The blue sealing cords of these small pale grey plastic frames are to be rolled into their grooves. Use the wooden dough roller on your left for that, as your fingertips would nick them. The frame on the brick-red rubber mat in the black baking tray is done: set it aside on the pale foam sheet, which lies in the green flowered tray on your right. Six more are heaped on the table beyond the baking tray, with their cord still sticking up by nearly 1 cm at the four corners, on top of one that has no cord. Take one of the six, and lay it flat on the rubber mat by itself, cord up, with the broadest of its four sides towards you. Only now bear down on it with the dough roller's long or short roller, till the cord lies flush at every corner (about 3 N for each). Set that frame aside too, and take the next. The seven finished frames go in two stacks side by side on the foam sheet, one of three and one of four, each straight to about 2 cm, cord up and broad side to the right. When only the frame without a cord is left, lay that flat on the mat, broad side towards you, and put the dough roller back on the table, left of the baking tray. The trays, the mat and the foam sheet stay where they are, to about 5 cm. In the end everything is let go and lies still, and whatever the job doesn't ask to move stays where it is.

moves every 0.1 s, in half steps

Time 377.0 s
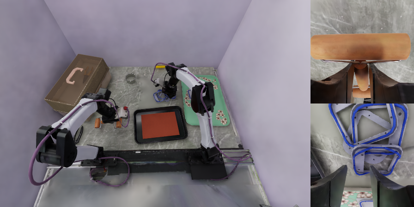C560 R528706387472596497503504600042 L440694333535594498506496400023

R499496502
R502496501
R502496501
R504496502
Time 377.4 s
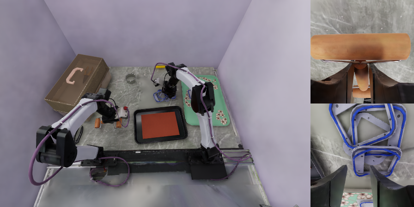C560 R528706387471596497503504600042 L440694333535594498506496400023

R504496500
R504496500
R502496501
R501494503
R499492502
R499492502
R499502502
R502510501
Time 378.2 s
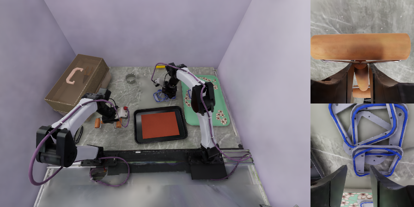C560 R528707387471596497503504600042 L440694333535594498506496400023

R502514501
R503516499
R501514503503502499500
R500510504
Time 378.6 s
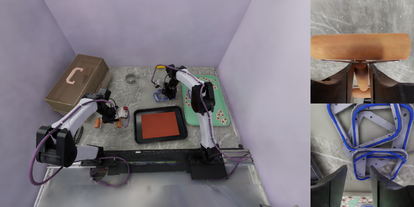C560 R529709386471596497504505600042 L440694333535594498506496400023

R500508504
R503508504
R504510502
R504510500
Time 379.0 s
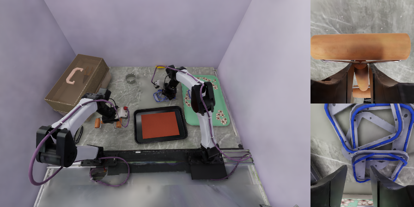C560 R529711386471596497504504600042 L440694333535594498506496400023

R504504502
R504502502
hold
hold
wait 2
